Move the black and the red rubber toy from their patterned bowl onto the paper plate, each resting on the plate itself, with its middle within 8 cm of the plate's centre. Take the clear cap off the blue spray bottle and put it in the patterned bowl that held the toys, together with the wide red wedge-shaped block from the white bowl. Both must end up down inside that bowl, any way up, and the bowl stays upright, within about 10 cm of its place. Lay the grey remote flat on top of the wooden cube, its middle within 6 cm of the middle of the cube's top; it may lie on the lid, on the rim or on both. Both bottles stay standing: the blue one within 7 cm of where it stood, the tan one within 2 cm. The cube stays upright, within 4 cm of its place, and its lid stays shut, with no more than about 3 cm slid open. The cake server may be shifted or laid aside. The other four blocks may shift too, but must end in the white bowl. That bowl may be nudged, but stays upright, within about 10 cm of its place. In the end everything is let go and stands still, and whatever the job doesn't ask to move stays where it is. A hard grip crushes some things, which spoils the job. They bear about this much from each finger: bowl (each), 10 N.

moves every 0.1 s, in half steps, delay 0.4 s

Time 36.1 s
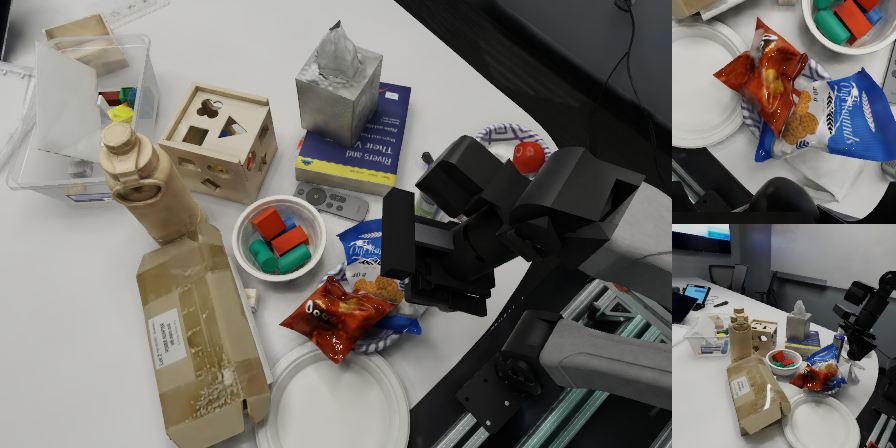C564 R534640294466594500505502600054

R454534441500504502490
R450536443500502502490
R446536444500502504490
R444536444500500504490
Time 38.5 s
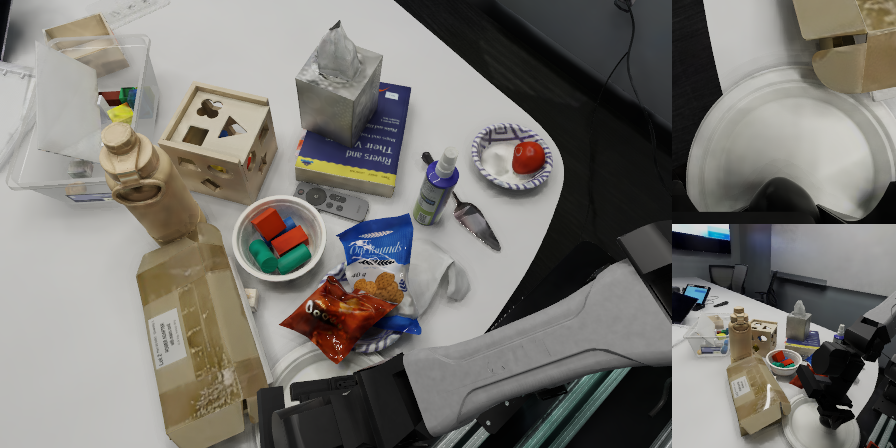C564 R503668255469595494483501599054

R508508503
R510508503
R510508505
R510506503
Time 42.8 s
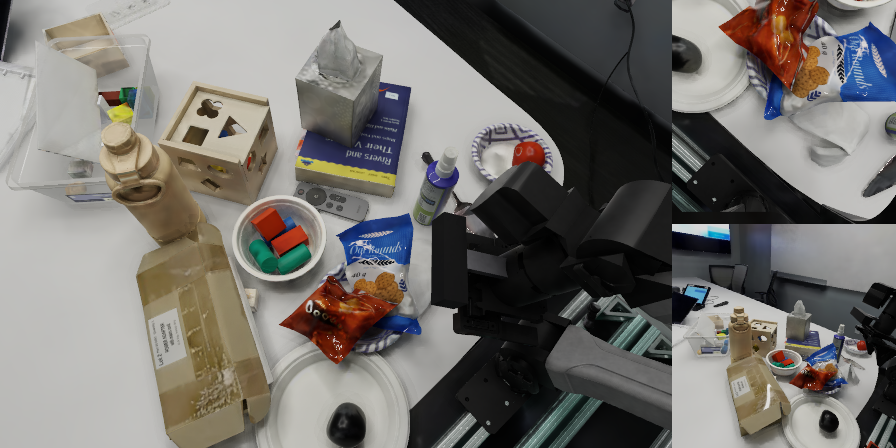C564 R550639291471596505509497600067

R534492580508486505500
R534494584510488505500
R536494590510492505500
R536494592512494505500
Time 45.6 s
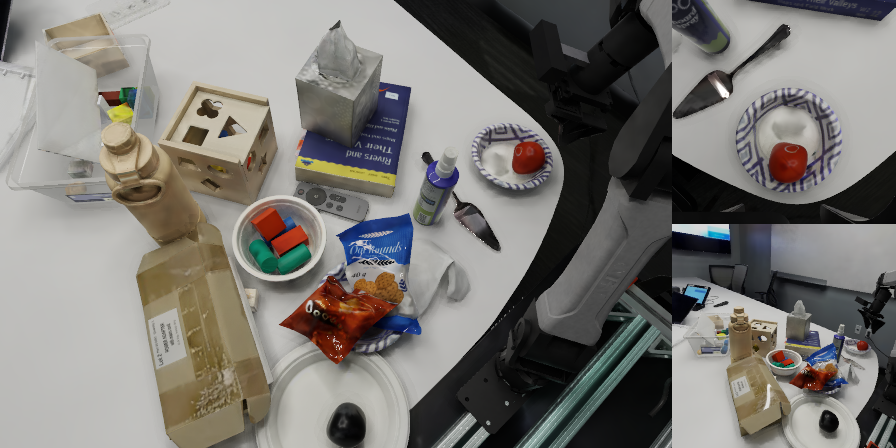C564 R591645369469595502505500600067

R509518519
R509516519
R509512515
R507508514
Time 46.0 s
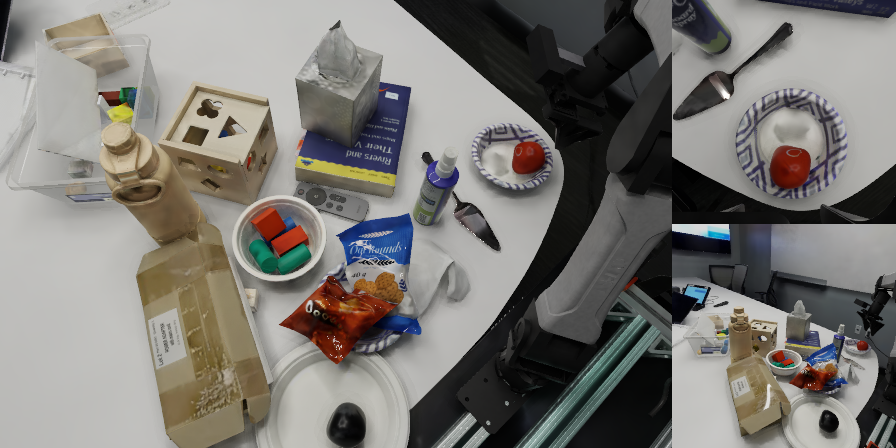C564 R590648369467594499505503600067

R507506512
R507506512
R507506510
R507506508
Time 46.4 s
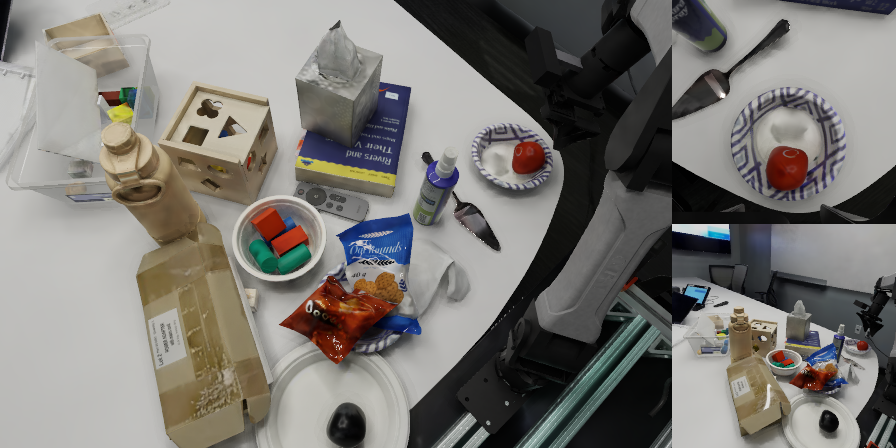C564 R591649370467594499505503600067

R504504504
hold
hold
hold
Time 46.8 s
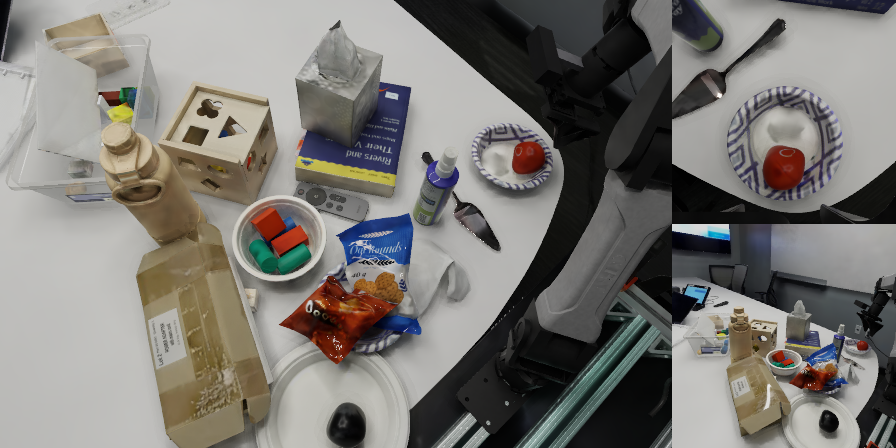C564 R591649371467594500506502600067

hold
hold
R494530498
R490558497
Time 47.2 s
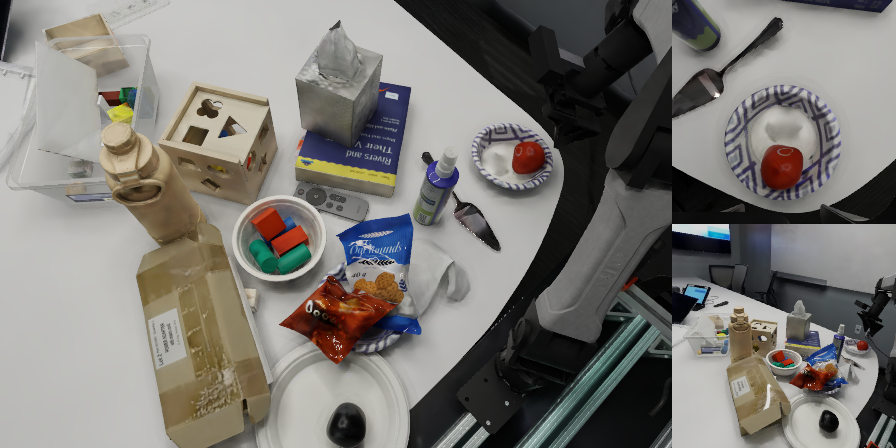C564 R592650371466594500506502600067

R490558495
R488556497
R490550507
R488554505
R486542501
R486536503
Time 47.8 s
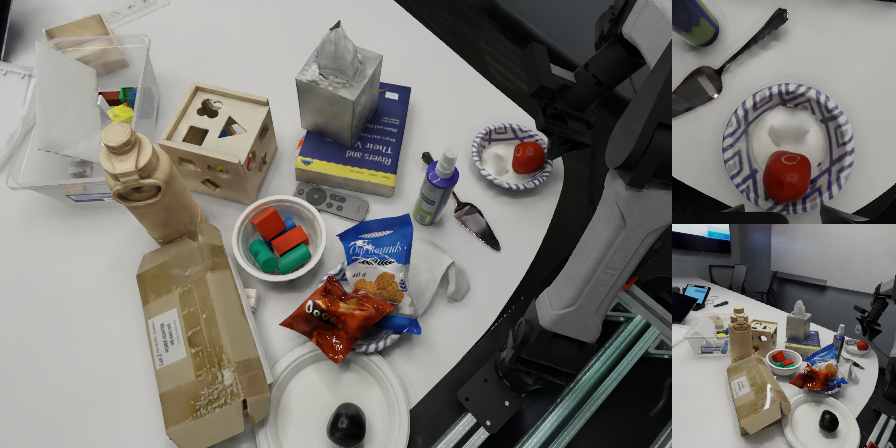C564 R591657370465594499506503600067

R486534501
R486536497
R485534493
R485532491
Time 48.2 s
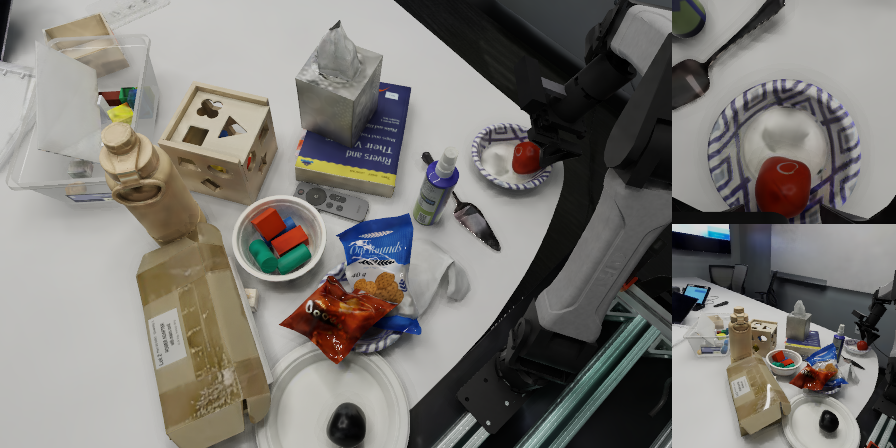C564 R591663371466594501506501600067

R485528491
R483528491
R483528491
R485524491
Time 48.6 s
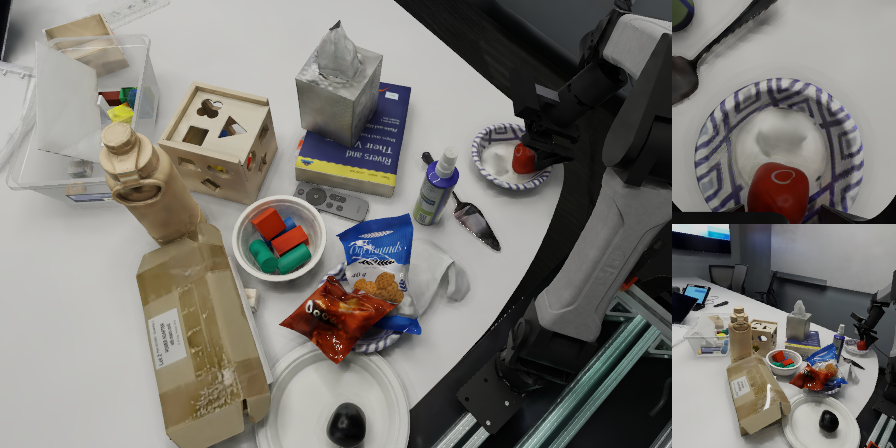C564 R590667372466594502506500600067

R487518491
R489514491
R489512489
R489512489
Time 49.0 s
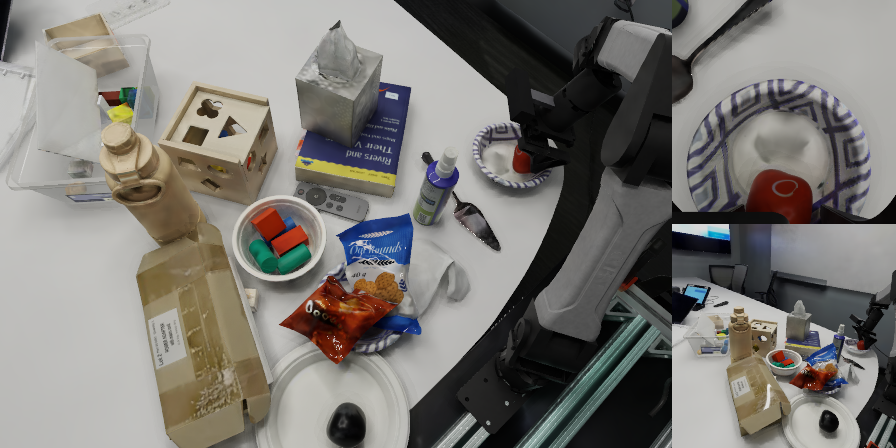C564 R590670372466594502506500600067

R489512489
R491510489
R495506492
R498502494
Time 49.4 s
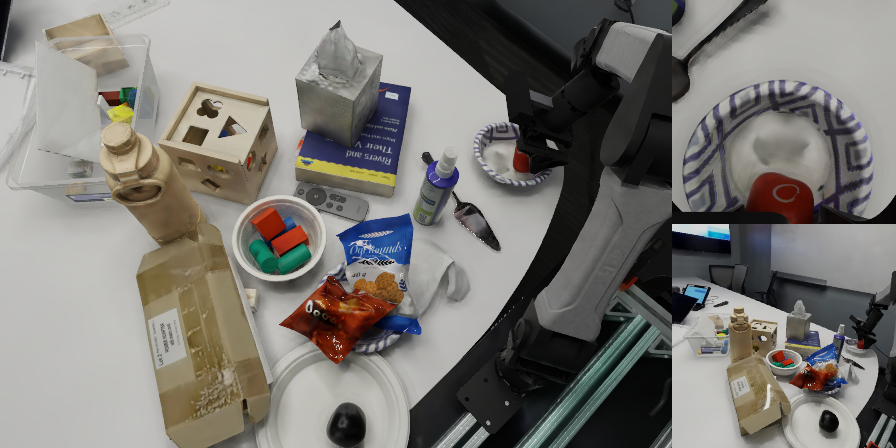C564 R590670372466594502506500600067

R500500498
hold
R500500498498498500473
R500500498500498500473
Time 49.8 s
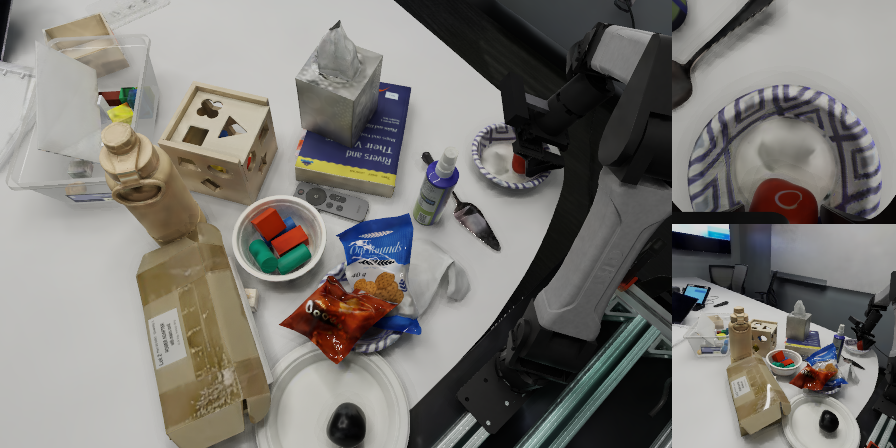C564 R588671371466594501507501600067

R500500498500498500485
R500500500500498500489
R502500500500498500489
R502500500500498500489
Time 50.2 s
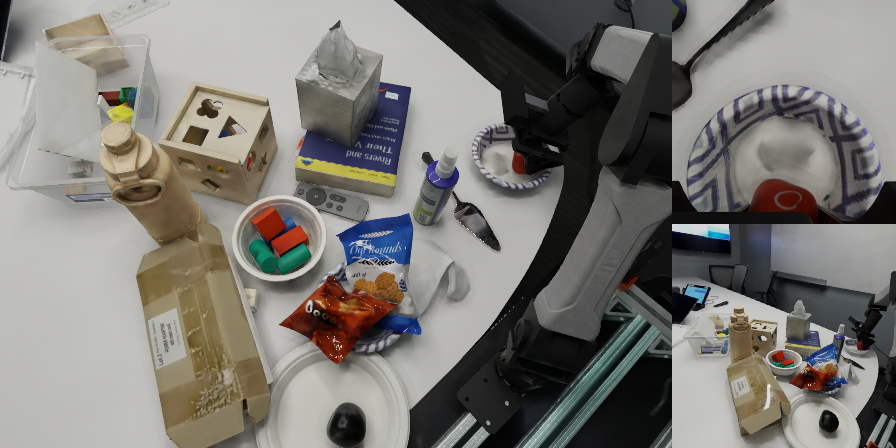C564 R588672371466594501507502600053

R500482500
R500464502
R498436500
R498412502
R487400489
R476392476
R463396458506500500490
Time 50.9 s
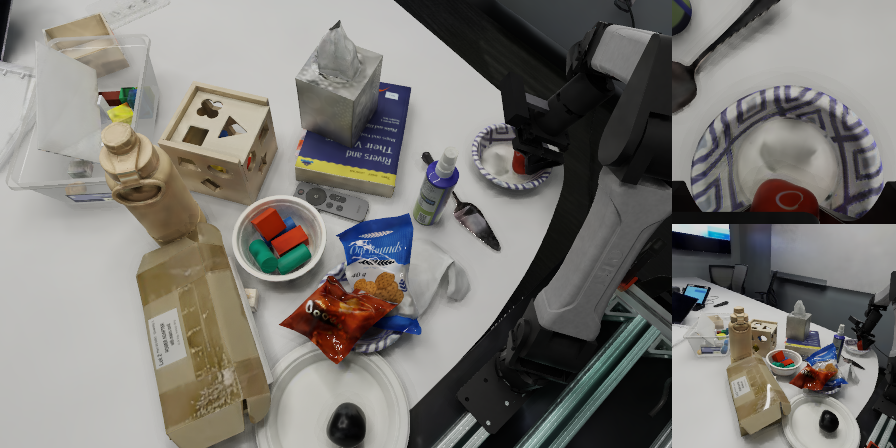C564 R588671370465594499507503600052

R456408447506502500490
R449430433
R447444429500506502490
R447452431502506502490
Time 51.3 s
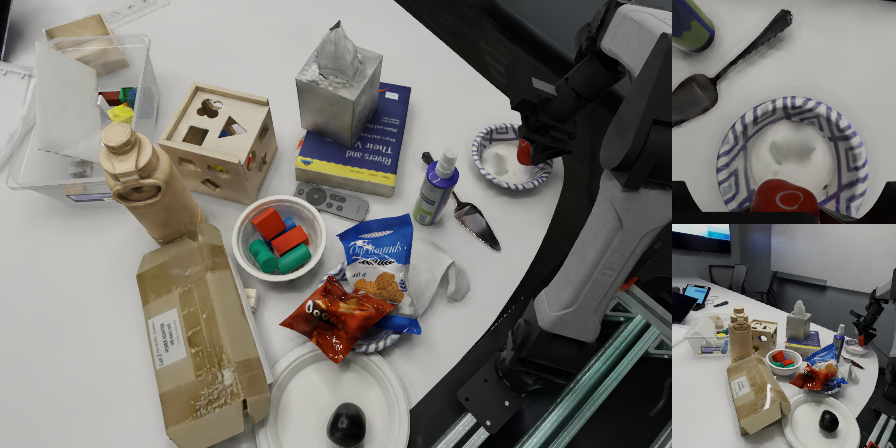C564 R586660369465594499505503600052

R447452435504508504490
R448454437506508504490
R446456440506508504490
R446458438506508504490
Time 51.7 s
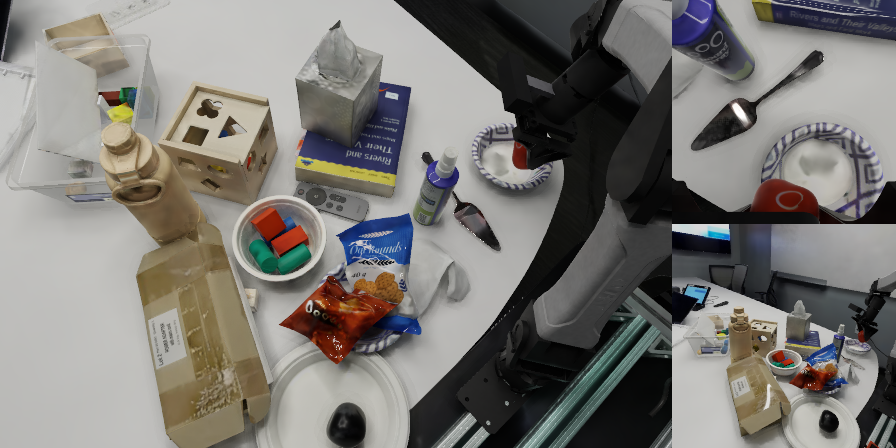C564 R578651358466594498504504600052

R444460438504508504490
R444462438504508504490
R443464436504508504490
R443468432502510504490
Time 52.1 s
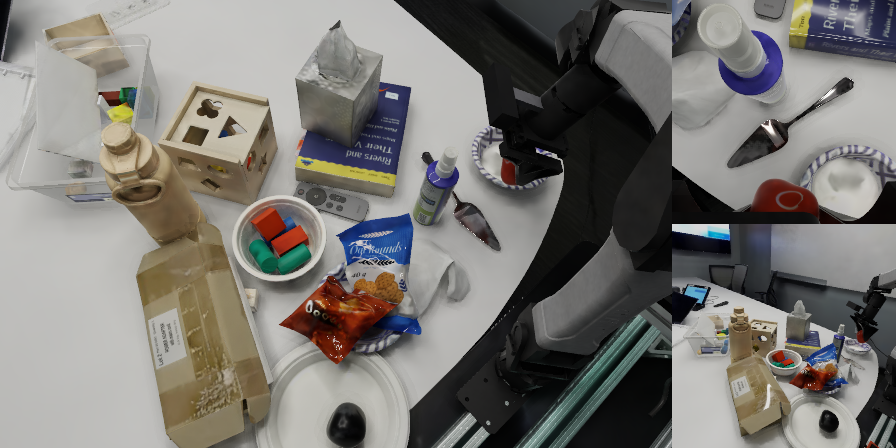C564 R570646347465594498504504600052

R445470430502510504490
R445472430500510504490
R445474430500510504490
R445476430500512504490
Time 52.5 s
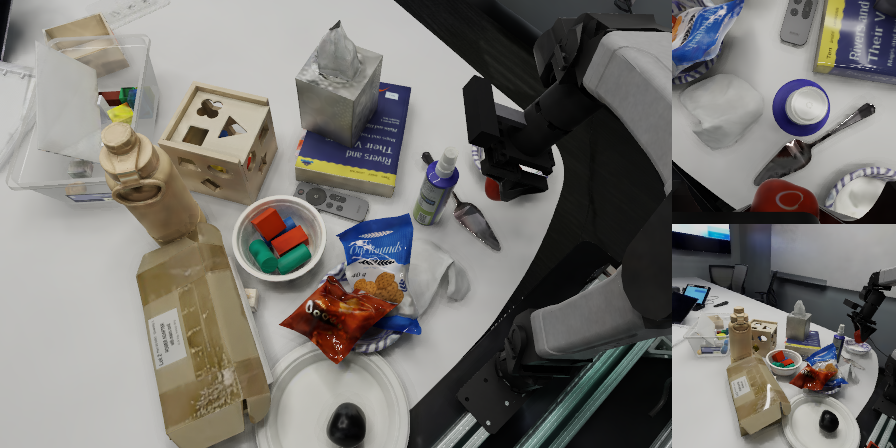C564 R561642338465594499504503600052

R445478430500512502490
R445480430500514502490
R447484431500514500490
R451488435500516500490
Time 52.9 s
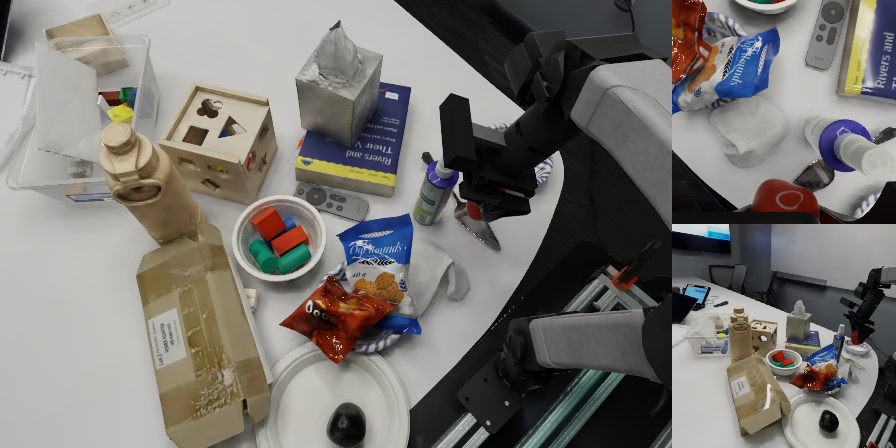C564 R551639327465594499503502600052

R450490439502518500490
R448490443504520500490
R446490446504520502490
R446490450506520502490
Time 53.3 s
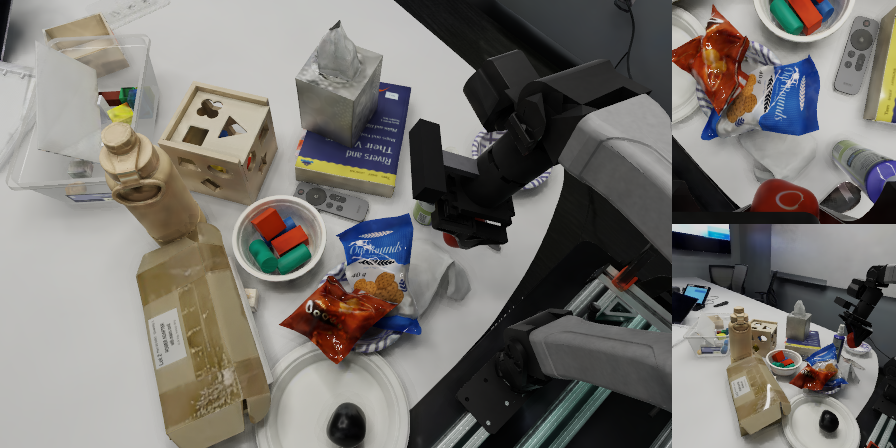C564 R541637315465594497502503600052

R444492450506522504490
R442492450506522504490
R441492452504522506490
R439492452504522506490
